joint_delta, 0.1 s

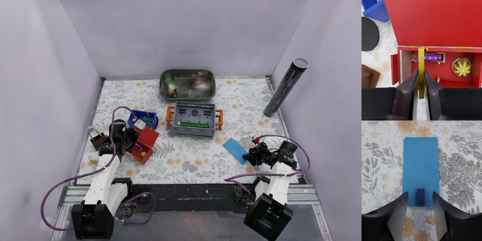R joints -35 43 21 -44 -54 -60, 183 -286 69, 65 53 -54, 63 -78 0, 40. L joints -1 49 33 -34 10 33, 236 294 101, 65 -17 -74, -50 -83 -25, 8. Camera -196 38 975, 54 1 -84, 0 -100 -1

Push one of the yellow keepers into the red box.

R500500500500500500501 L508505494498516510492
